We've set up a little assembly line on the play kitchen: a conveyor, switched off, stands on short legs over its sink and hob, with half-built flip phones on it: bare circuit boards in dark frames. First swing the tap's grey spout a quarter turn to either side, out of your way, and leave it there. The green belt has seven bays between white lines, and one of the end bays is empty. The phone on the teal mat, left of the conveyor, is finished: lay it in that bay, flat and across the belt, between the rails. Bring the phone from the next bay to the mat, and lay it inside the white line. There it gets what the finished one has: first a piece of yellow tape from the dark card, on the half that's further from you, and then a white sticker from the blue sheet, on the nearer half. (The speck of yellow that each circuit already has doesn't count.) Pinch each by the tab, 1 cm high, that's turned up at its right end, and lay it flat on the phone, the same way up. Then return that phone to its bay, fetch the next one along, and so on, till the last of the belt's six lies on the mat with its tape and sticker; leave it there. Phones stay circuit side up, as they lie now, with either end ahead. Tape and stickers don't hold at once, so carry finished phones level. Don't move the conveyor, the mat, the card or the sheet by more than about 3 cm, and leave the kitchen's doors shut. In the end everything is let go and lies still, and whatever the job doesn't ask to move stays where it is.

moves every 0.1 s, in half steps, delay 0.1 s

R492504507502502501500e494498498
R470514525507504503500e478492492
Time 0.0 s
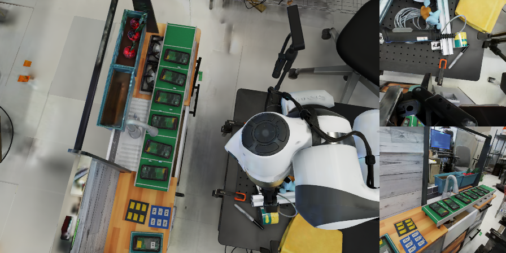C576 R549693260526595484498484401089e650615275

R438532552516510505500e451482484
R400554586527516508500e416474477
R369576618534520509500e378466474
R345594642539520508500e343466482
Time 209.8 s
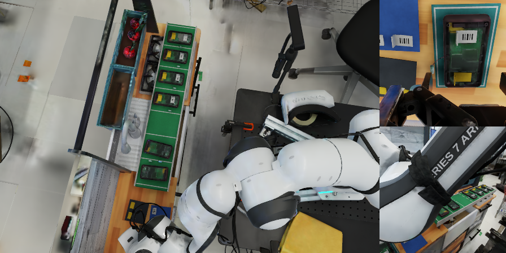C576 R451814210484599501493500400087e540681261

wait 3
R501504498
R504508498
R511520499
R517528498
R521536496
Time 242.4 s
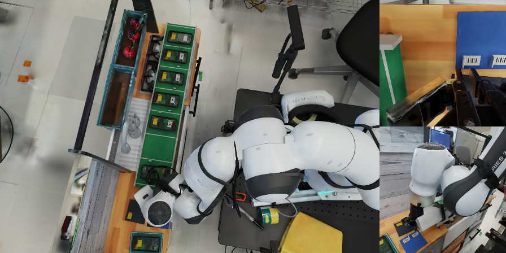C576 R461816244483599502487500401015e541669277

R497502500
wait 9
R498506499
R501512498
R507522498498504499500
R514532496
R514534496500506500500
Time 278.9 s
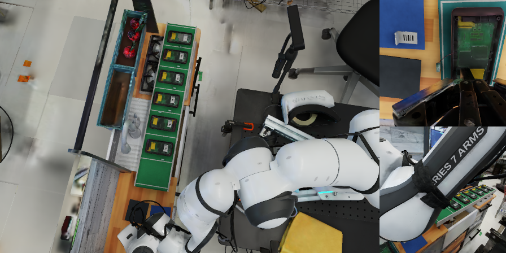C576 R449816213482598501492500400001e540683262

R504500501
R504500501
R504500501
R504500501
R504500501
R504500501
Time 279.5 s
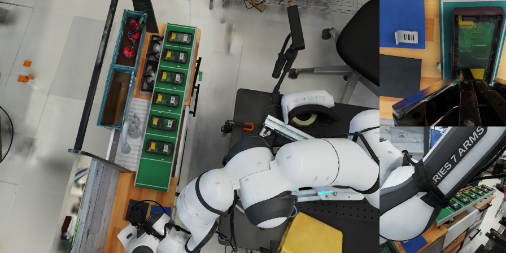C576 R449816213482598501493500400001e540683262

R504500501
R504500501
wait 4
R500496500500500500514
R500496500500500500514
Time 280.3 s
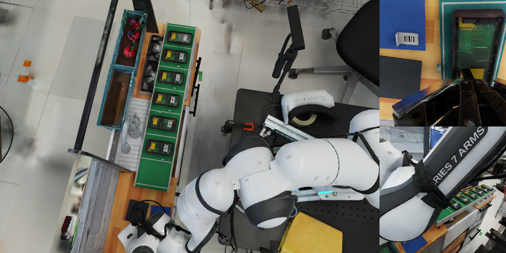C576 R449816213483599501493500400001e540683262

R500496500500500500513
R500496503
R500494503
R500490503
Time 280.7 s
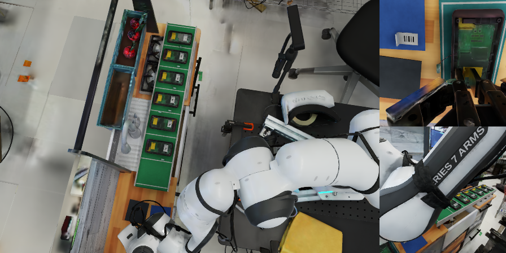C576 R449816213483599501493500400015e540683262

R500482503
R500474503
R510470516
R517468529498502499500
R532478559498506499500
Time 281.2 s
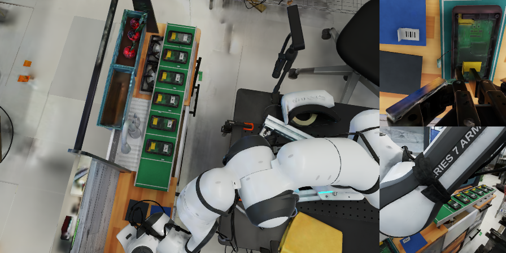C576 R449813214482598501493500400015e540681263

R543486581498508499500
R547500592497510500500
R549510596499512502500
R541518577499510504500
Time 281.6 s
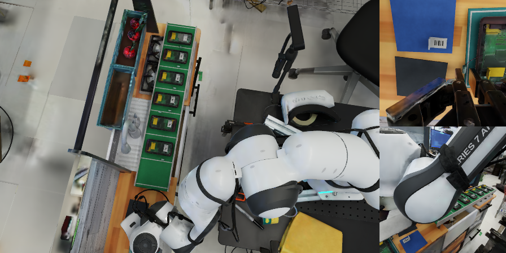C576 R454812224485599502491500400015e540675268

R532520556499508504500
R521514532499506504500
R511508519499506504500
R501500508499506504500
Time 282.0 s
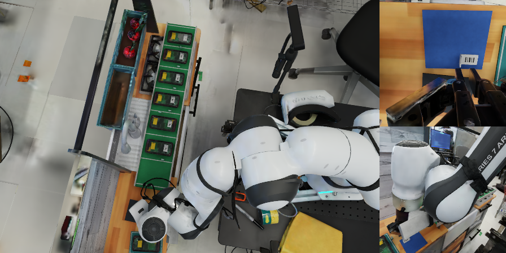C576 R459816233485599502489501401015e540672272

R496496505499504504500
R495496503498504506500
R495496503498504506500
R495496503498504506500
R493496505499504504500
R496496505
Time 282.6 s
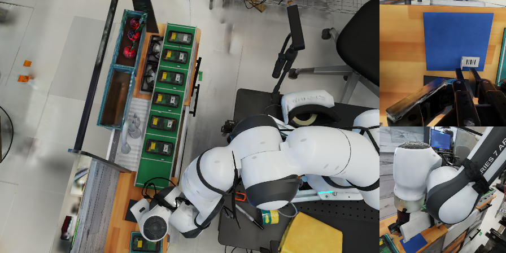C576 R459816234485599502488500401015e540672272

R498496503
hold
hold
hold
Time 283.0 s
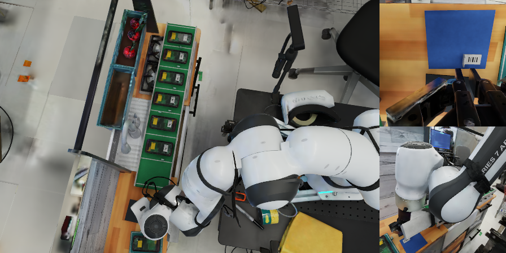C576 R459816234484599502487499401015e540672273

hold
hold
R501506498
R504510498502502501500
R510520498502504501500
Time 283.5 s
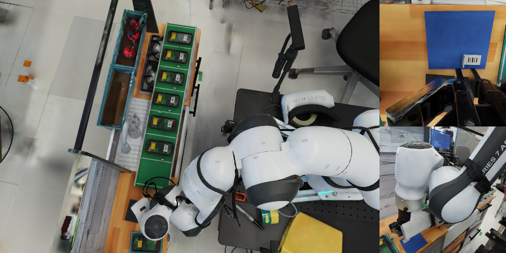C576 R459816234484599502487500401015e540671272

R515528497500506500500
R514530496
R511528496500504500500
R504524495
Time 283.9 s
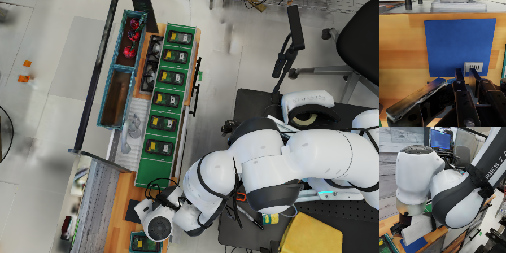C576 R461818234484599503484501401015e541671270

R501520496
R497518495
R497516495
R497516495
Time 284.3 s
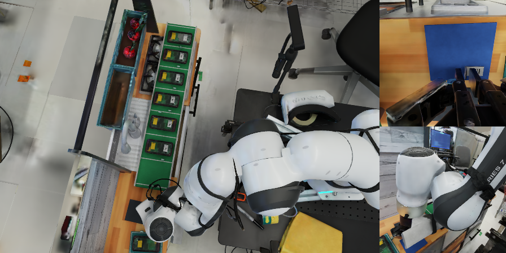C576 R462819234483599504483501401015e541672269

R497516495
R495514496497500500492
R493510497497500500492
R491506498499500502486
R490502500499500502493
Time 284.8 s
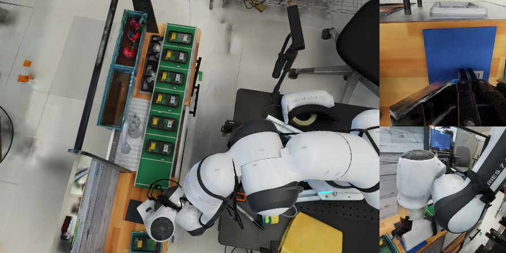C576 R463820234484599503483500401007e540673269

R492500501499500502494
R494500501
R499494502
R503488502
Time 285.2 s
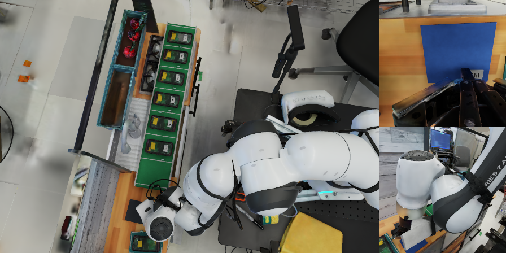C576 R462821234483598503483500401001e540673269

R509474502
R516458503
R518446487501498498500
R525434472501496498500
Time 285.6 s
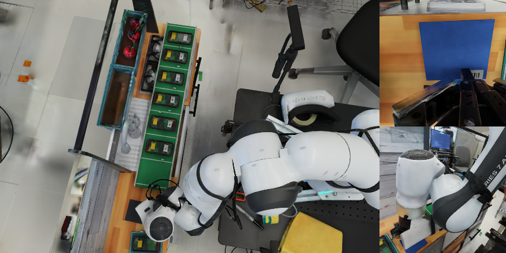C576 R461819233482598502484499401001e540673269

R527438437501492496500
R527448412502488494500
R525466405505486494500
R520480408507486495500
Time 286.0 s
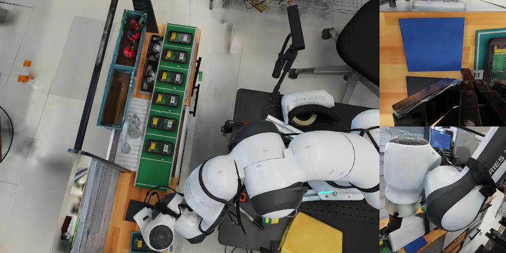C576 R461813223481598499487497401001e541670267

R513496436507490495500
R508510458505492497500
R505522481504496495500
R505528494
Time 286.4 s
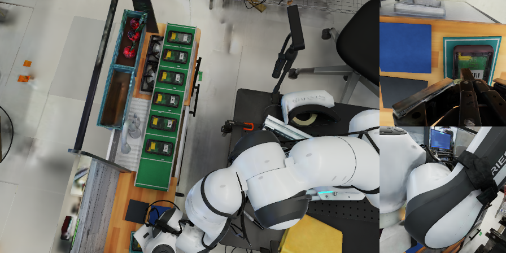C576 R462812213481598500493499400001e542670262

R504526501
R503518500
R503508500
hold
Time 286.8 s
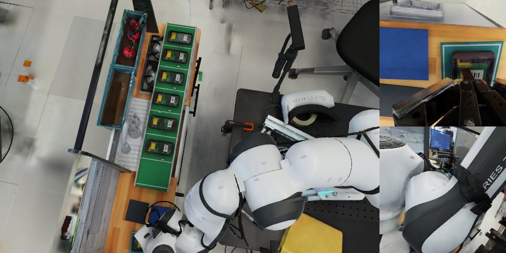C576 R462816212482598500492498400001e541673262

hold
R504498501
R504498501
R504498501
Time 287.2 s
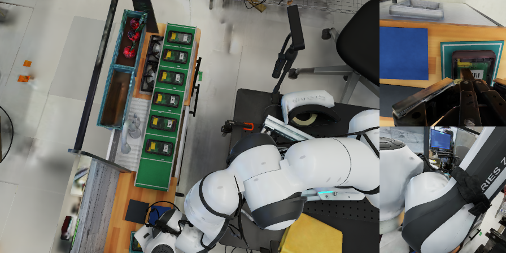C576 R462816212482598500492498400001e541674262

R504498498
R504498498
R504498498
R504498498
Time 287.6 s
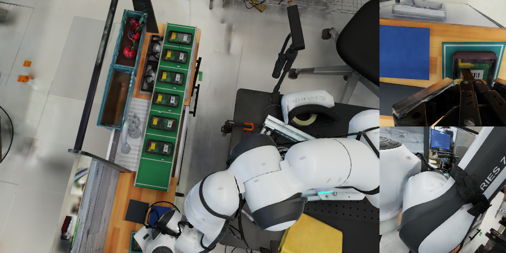C576 R462816213482598501494500400001e541674261

hold
hold
hold
R503498500500502500515
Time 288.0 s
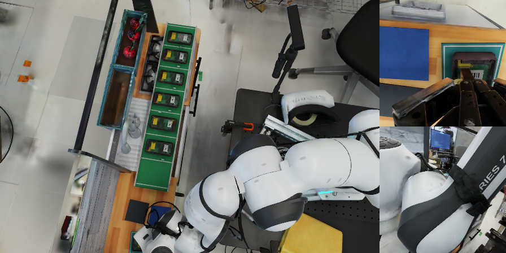C576 R462816212483599501494500400001e541674261

R502498501500502500515
R502498501500500500513
hold
R502484501
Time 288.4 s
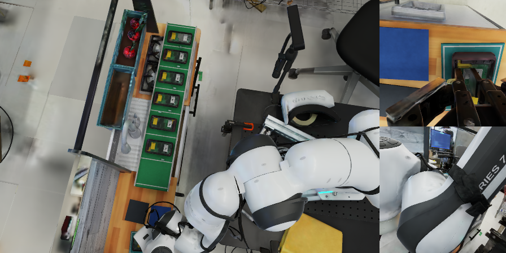C576 R463816212483599501493500400015e541674261

R502472501
R510440510500500500521
R519412521500500500521
R537394537500500497540
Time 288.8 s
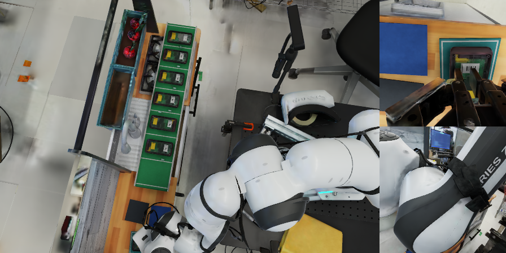C576 R461813212482598501493500400023e542671262

R553386552500500497540
R557406556500500497540
R557430551500500497540
R547460535500500497531
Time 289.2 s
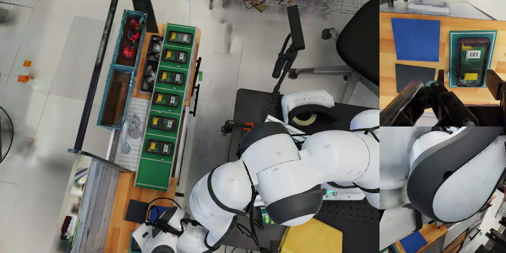C576 R464798217482598502493500400064e545659265

R535480517497498498519
R522492508497498498507
R515496504
R510496503
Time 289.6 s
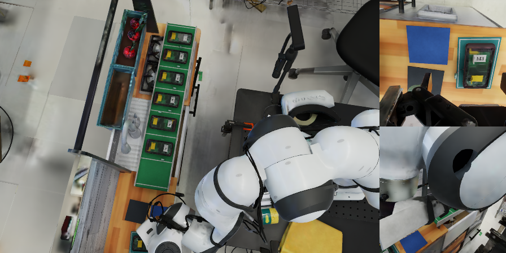C576 R468795219483598503493502400089e548653267

R509496505
R506496505
R505496504
R502494501
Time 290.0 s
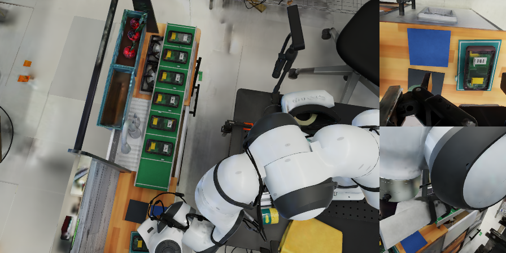C576 R469795220484599502493501400089e548653268

R501496498
hold
hold
hold
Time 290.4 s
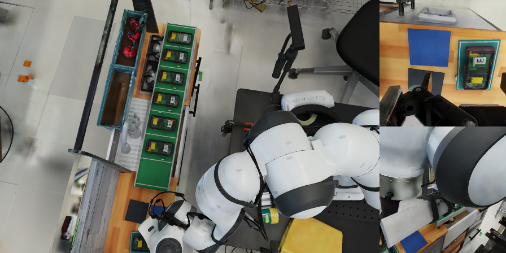C576 R469794220483599501493500400089e548652269

hold
hold
hold
hold
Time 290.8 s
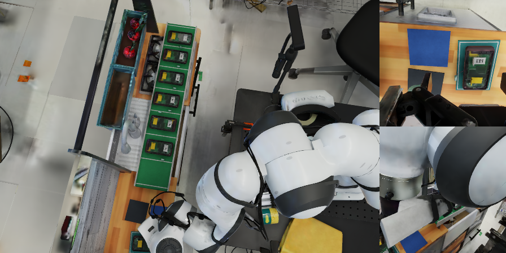C576 R470794220483599501494500400089e548652269

hold
hold
hold
hold
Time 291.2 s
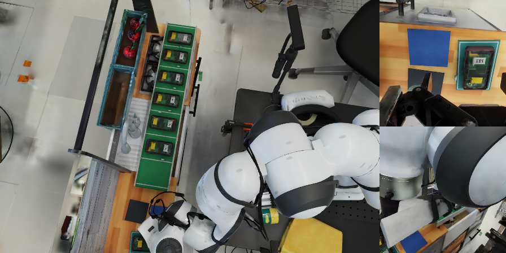C576 R470794220483599501494500400089e548652269

hold
hold
hold
hold
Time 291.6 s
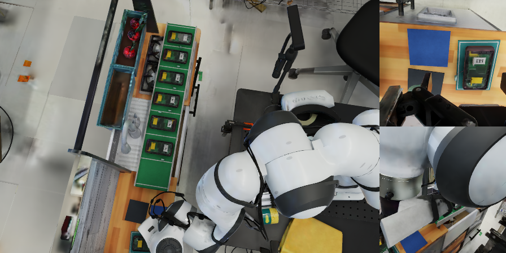C576 R470794220483599501494500400089e548652269

done
